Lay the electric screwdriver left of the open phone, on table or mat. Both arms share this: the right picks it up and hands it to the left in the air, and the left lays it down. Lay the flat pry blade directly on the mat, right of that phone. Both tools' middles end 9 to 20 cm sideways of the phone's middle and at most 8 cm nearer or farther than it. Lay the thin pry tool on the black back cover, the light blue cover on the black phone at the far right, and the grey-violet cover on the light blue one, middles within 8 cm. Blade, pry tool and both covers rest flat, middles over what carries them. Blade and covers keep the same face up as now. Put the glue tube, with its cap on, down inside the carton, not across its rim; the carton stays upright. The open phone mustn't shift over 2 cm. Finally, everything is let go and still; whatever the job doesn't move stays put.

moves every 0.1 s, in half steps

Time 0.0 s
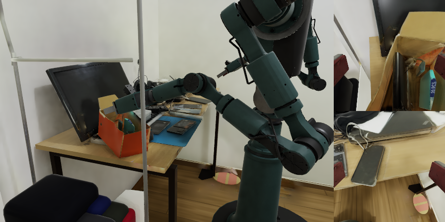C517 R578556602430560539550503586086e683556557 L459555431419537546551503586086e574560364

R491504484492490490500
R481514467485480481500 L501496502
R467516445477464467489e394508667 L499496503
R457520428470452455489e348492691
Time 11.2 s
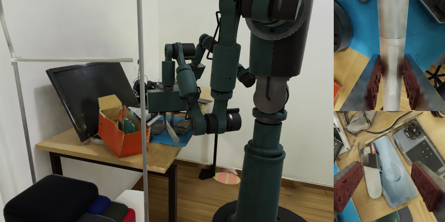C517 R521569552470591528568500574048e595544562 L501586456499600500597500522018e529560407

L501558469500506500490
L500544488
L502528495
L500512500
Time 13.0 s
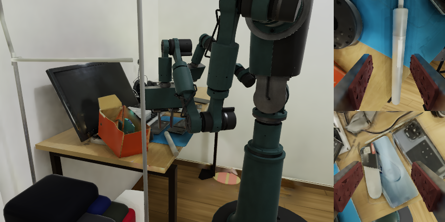C517 R520569552470591528568500574048e595544562 L497579456500600499599500514038e522557409

L411442538489564504506
L395454538489566504507
L389466539489564504506
L390474541489560504507
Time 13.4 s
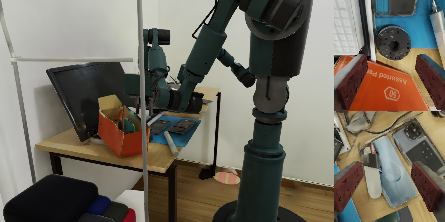C517 R520569552470591528568500574048e595544562 L475571465496599490593500463049e500541415

L393480542489558504505
L408492540498536501500
L420502538505514497500
L442506528505508497500
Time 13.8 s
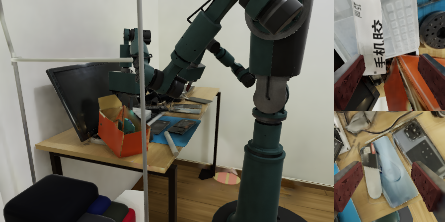C517 R520569552470591528568500574048e595544562 L456571473494599491581499441052e489528418

L460504522505504497500
L481504511
L495498503
hold
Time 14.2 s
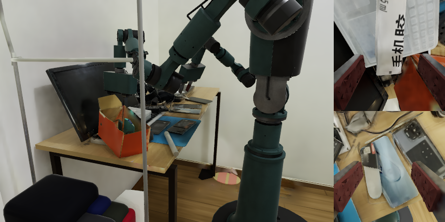C517 R520569552470591528568500574048e595544562 L452571474495600492580500440052e488525419

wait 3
L501516502500504500500
L501532502500506500500
L499536503500506500500
L499536503500506500500
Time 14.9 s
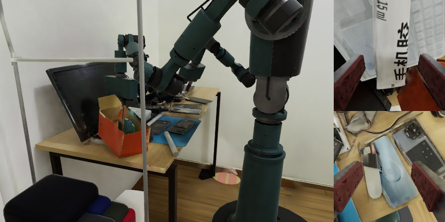C517 R520569552470591528568500574048e595544562 L453577476495600493577500437052e489526418

L500520500500502500469
L499506498500500500469
L500502500500500500484
L500500500500500500489
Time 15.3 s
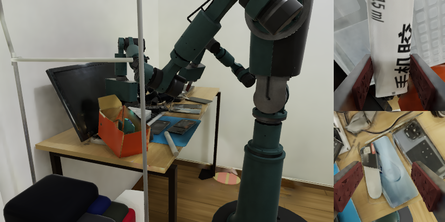C517 R520569552470591528568500574048e595544562 L453579476495600493577499436032e489527418

L500500500500500500489
L500500500500500500489
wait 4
L509484504
L517466509
L528442517
L538420522
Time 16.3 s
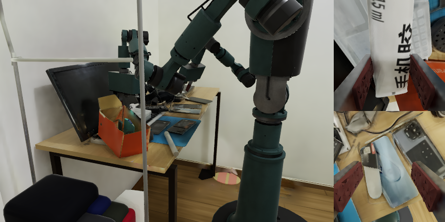C517 R520569552470591528568500574048e595544562 L457569478495600493577499437032e490526420

L544426510505486502490
L547440494509472500490
L545466475515450498490
L543482462521432497490
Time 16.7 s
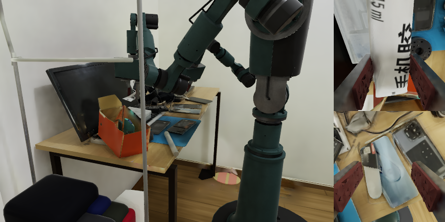C517 R520569552470591528568500574048e595544562 L467558475496600501593504464032e494530421

L544492452523428496490
L545496450523428496490
L537498447523428496490
L530498447523428496490
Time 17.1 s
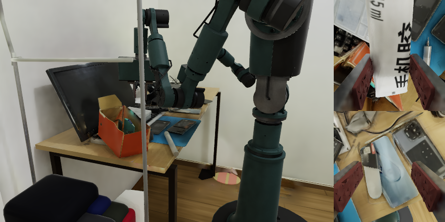C517 R520569552470591528568500574048e595544562 L475556464492598516598504521032e506544418

L521502431514430497490
L512504415506434494490
L487508399498438492490
L467514388491442491490
